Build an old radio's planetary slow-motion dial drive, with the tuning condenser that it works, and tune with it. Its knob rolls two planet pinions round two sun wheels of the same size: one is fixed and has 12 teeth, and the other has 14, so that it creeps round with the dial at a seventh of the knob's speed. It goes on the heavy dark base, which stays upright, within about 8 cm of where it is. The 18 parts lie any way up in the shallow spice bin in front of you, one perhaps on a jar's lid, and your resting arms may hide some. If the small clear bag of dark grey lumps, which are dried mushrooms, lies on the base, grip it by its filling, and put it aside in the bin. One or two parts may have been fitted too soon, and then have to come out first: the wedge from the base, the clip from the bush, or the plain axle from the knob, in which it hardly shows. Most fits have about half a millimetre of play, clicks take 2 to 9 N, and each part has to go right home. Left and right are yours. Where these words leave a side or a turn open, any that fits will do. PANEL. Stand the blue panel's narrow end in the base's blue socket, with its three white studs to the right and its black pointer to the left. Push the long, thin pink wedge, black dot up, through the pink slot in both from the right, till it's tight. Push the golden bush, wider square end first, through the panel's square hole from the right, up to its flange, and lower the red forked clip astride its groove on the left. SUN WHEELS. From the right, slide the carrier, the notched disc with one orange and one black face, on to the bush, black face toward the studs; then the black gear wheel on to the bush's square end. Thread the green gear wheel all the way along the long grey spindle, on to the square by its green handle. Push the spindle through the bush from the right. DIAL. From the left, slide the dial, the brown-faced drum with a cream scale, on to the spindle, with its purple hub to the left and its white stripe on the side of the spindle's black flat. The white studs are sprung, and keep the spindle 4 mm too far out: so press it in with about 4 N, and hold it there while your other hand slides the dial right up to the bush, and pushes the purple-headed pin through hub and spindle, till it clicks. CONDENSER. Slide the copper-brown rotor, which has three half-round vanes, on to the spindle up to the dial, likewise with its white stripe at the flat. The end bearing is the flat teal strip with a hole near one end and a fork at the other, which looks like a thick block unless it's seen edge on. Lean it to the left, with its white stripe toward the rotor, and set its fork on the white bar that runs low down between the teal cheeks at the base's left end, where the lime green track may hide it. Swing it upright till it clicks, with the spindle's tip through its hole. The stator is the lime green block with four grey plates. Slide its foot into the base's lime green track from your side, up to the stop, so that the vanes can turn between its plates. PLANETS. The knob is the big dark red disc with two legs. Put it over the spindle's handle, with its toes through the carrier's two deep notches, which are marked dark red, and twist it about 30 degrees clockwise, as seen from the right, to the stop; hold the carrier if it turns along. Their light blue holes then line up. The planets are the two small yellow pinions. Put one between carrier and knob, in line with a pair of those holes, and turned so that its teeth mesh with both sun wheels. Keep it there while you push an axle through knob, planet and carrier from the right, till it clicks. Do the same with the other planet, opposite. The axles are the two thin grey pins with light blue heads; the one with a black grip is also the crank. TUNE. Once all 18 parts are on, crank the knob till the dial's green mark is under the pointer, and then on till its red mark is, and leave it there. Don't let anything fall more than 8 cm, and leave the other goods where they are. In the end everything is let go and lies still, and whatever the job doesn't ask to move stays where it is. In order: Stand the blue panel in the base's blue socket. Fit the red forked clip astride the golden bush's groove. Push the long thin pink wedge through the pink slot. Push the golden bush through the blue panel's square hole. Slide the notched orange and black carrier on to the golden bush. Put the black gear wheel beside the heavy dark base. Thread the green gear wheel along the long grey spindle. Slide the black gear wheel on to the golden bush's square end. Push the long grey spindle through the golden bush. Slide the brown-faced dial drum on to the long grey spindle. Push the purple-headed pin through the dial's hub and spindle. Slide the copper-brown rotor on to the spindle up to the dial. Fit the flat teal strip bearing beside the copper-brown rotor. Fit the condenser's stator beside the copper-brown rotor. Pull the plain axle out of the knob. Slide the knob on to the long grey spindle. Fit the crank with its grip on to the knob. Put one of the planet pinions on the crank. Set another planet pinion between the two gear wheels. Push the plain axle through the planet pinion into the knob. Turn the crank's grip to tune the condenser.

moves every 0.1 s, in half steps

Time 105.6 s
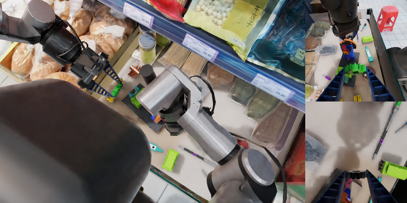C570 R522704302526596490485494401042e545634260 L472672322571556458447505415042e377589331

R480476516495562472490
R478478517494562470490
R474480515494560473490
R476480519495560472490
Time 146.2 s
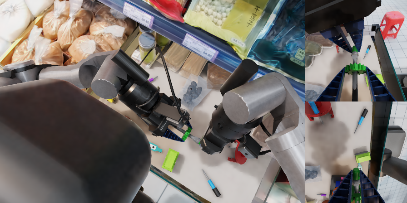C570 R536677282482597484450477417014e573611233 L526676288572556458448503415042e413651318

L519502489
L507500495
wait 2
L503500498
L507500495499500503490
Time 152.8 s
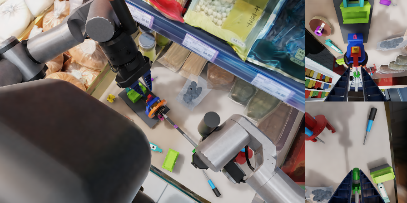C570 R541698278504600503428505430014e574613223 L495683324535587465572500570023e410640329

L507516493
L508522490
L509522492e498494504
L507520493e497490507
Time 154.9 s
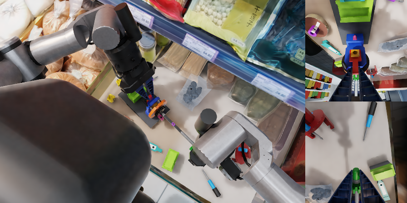C570 R538699281503600503428504431014e574615226 L497688322535587464572500570011e411640329

R494498509 L501504497e496490508
R494498509 L499504498
R496498508 L499504498
R496498508 L499504498
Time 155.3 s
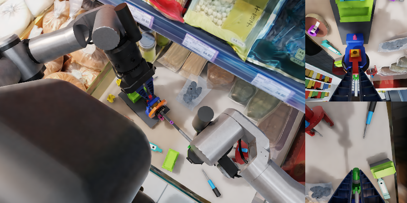C570 R537699282503600503428504431014e573615227 L497688322535587464572500570011e410639329

R496500508 L499504498
R496500508 L499504498
R496498505 L499504498
R495498506 L500504500
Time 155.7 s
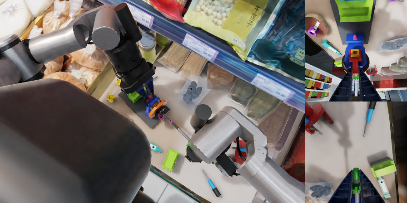C570 R536699283503600503428504431014e573616229 L497688322535587464572500570011e410639329

R494498509 L499504498
R494498509 L499504498
R496500505 L499504498
L499504498
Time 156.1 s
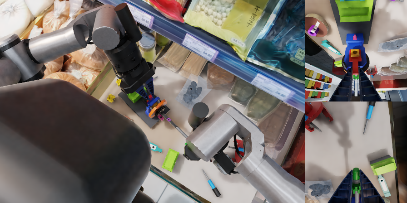C570 R535699284503600503428504431014e572617230 L497688322535587464572500570011e410639329

L499504498
L499504498
L499504498
L499504498
L499504498
L499504498
L499504498
L500504500
L499504498
L499504498
L499504498
L499504498
R491498511 L499504498
R480498521 L499504498
R471500529 L499504498
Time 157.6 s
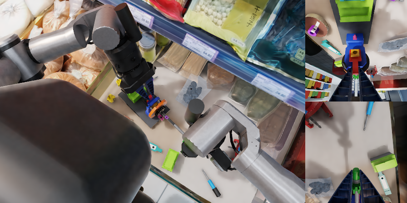C570 R532699287504600503428505431014e571618234 L497688322535587464572500570011e410639329

R470500530 L499504498
R469500533 L499504498
R468500534 L499504498
R468498534 L499504498
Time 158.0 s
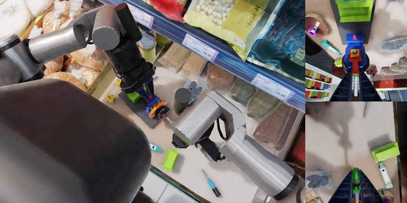C570 R526699294504600503428504431014e567621242 L497688322535587464572500570011e410639329

R468498534 L500504500
R468500534 L499504498
R468500534 L499504498
R471498529 L499504498
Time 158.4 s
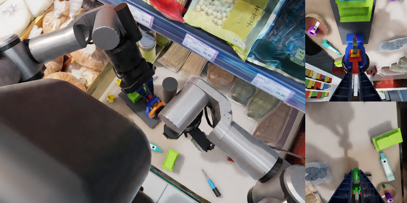C570 R520699300504600502428504431014e562623249 L497688322535587464572500570011e410639329

R473498528 L499504498
R484498516 L499504498
R495498506 L499504498
L499504498
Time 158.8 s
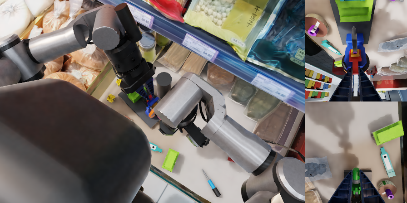C570 R517699302504600503428505431014e560623253 L497688322535587464572500570011e410639329

L499504498
L499504498
L499504498
L499504498
L499504498
L499504498
L499504498
L499504498
L499504498
L499504498
R491500508 L499504498
R486500515 L499504498
R484500518 L499504498
R482500520 L499504498
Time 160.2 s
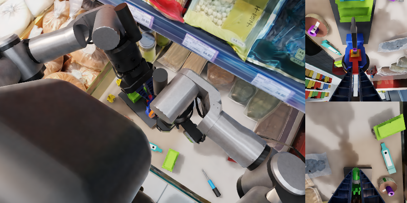C570 R515699305504600503428504430014e558623255 L497688322535587464572500570011e410639329

R482500517 L499504498
R484500516501500502490 L499504498
R489500512e493488514 L499504498
R491500508e495486513 L499504498
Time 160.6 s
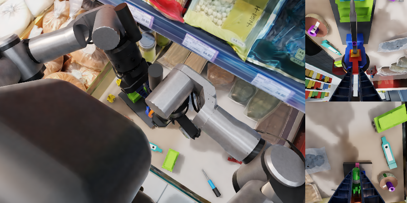C570 R512699308503600503428504431014e556623258 L497688322535587464572500570011e410639329

R493500507 L499504498500500500514
R491500508 L499504498500500500510
R495502506 L499504498500500500506
R495502503
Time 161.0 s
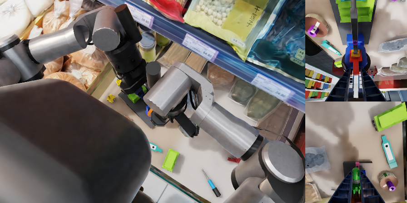C570 R511699309503600503428504431014e555622260 L497689321535587464571500570021e410639329

R495500503
R495500503
R495500503
R495500503
R495500503
R495500503
R495500503
R495500503
R495500503
R495500503
R495500503
R495500503 L496492505
R495500503 L493482507
R495500503 L480470521503500505500
